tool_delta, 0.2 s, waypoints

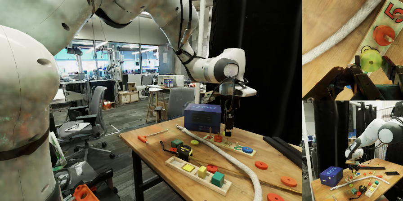R 325 280 609, -1 100 1, 38 -1 93, 35. Camera 355, -1 21 98, 100 3 0

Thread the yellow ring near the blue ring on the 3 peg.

R497509508501500504465
